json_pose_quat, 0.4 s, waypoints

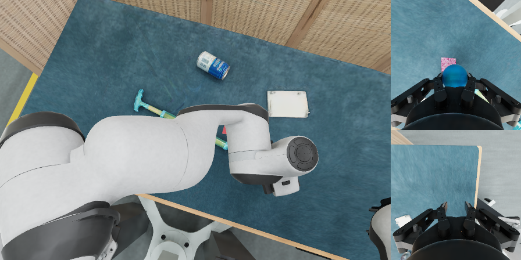R 294 -521 202, -1 0 -100, -100 2 1, 48. L 379 -224 84, 3 2 -100, -49 87 0, 53. Camera 244 -45 905, 23 6 -97, 27 -96 0
{"right": {"position": [0.294, -0.521, 0.202], "rotation": [0.003, 0.700, -0.715, -0.003], "gripper": 0.048}, "left": {"position": [0.379, -0.224, 0.084], "rotation": [0.016, -0.251, 0.968, 0.004], "gripper": 0.053}}

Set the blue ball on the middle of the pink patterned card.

{"left": {"position": [0.399, -0.243, 0.057], "rotation": [0.002, -0.241, 0.971, 0.002], "gripper": 0.013}}
